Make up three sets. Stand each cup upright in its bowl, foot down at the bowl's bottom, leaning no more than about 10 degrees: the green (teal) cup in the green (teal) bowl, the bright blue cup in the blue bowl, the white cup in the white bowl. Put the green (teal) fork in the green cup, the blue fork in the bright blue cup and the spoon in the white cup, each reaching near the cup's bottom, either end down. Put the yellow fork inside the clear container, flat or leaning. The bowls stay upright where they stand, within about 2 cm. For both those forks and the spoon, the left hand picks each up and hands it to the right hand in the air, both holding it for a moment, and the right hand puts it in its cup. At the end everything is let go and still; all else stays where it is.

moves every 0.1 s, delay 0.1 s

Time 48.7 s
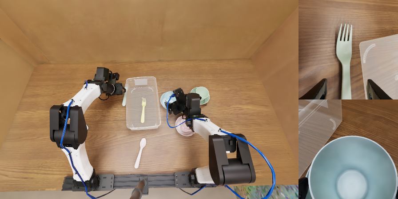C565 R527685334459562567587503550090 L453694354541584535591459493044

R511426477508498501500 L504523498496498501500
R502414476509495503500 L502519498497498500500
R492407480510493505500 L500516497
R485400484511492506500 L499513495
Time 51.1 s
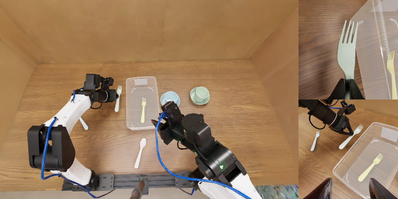C565 R501627290437550560575517564040 L448674337543578546590461481007

R500497500 L517419462536517494494
R500497500 L529430454537518494494
R500498500 L539439450537518494494
R500498500 L550455446534518495494
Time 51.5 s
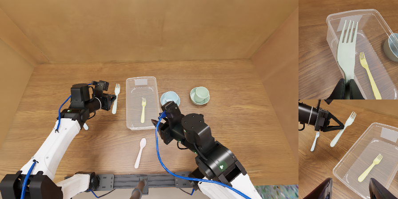C565 R501627290437550560575517564040 L454655324554554565584470455007

R500498500 L556467444531517495494
L556477446529515495494
L552483450527511495494
L543486458523507496495
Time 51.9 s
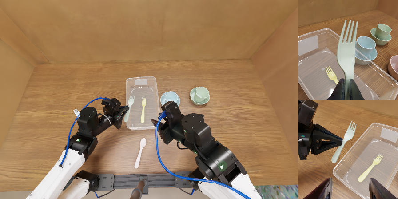C565 R501627290437550560575517564040 L475650305571528565570486430006

L535487465519504496495
L523486478516501497500
L515485486513499497500
L505485495510498498500
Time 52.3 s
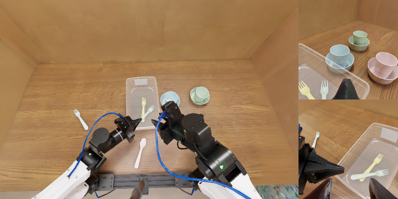C565 R501627290437550560575517564040 L487650294576516563564495424000

R500500500 L500500500500500500500
L500500500500500500500
L501496498
L501489499503501498500
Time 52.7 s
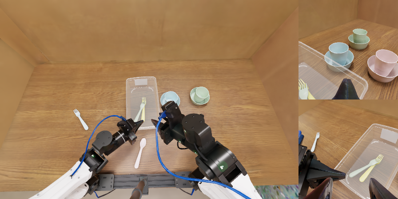C565 R501627290437549560575517564040 L487654294575519563565496424000

L501486500504501497500
L501485500504501497514
L501485500504501497513
L501485499504501497509
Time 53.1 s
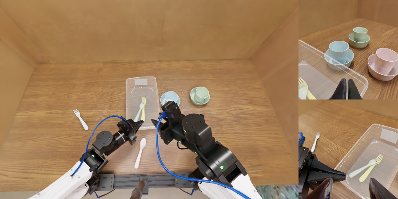C565 R501626290437549560575517564040 L487654294575519563565496424013

L501485499504501497500
L501487500503501498500
L501490500
L501492501
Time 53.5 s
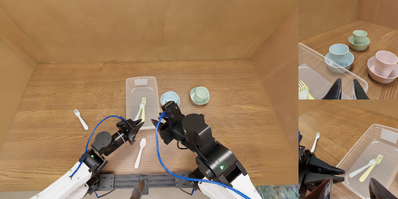C565 R501626290437549560575517564040 L487652294575517564565496424013

L501493501
L501494501
L501495501
L501497500
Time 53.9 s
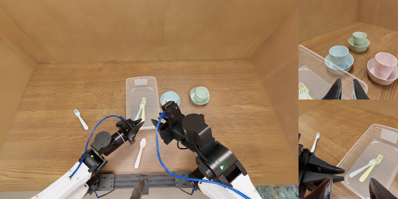C565 R501627290437549560575517564040 L487651294575516564565496424013

hold
hold
hold
hold
L499504504495497504518
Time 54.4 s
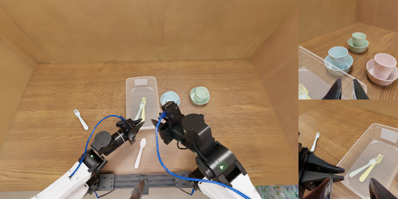C565 R501627290437550560575517564040 L487651294576516563565496424013

L498508508490494507518
L496509515484489511509
L495511520480486514500
L494514524477482517500
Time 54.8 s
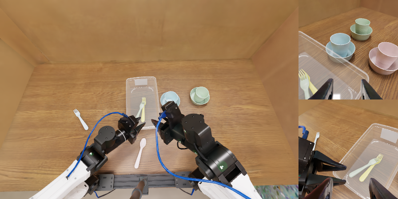C565 R501627290437550560575517564040 L487655296568539562569492428031

L493517526475480519500
L493518528475479519500
L493518529475478519500
L492519528475478520500
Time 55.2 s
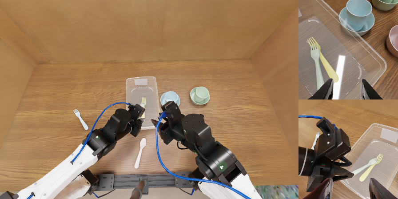C565 R501627290437550560575517564040 L485661302543573553583491444031

L492519527475478520500
L493519528476478520500
L493520528476478521500
L492522528476479521500
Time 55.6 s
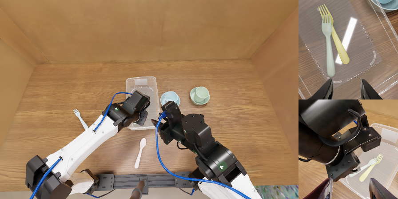C565 R501627290437550560575517564040 L484666307513595528592499461031

L491524529476479521500
L492530527480481519500
L494536524484483517500
L494536516491488511500
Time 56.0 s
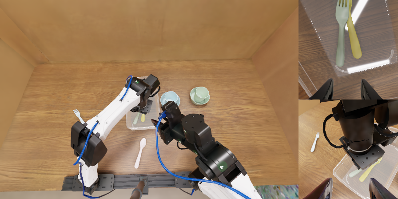C565 R501627290437550560575517564040 L483673315489599501596511475031

L494533510497492507500
L493521505500495505500
L492515502500496505500
L491515500498497505500
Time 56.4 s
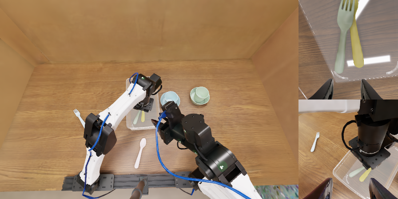C565 R501627290437550560575517564040 L483678317487599498597513480031

L491515500498497505500
L491515500498497505500
L491515500498497505500
L492514499498498505500
